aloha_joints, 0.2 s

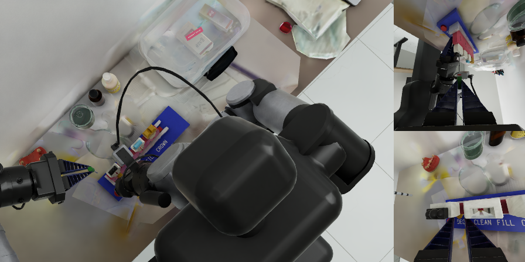R joints -46 -11 77 -99 -5 75 9, 299 126 52, 52 31 -80, 3 -94 -34, 25. L joints -55 57 -45 -59 125 95 17, 342 171 215, -34 -71 -62, 90 -44 0, 11. Camera 55 67 1439, 14 -13 -98, -69 -72 0
[-0.957, 0.990, -0.792, -1.034, 2.187, 1.666, 0.305, 0.11, -0.809, -0.200, 1.341, -1.725, -0.095, 1.301, 0.162, 0.24]

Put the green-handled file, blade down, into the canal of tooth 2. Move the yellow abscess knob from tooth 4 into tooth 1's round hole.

[-0.957, 0.990, -0.792, -1.034, 2.187, 1.666, 0.305, 0.04, -0.811, -0.198, 1.341, -1.723, -0.096, 1.304, 0.156, 0.25]
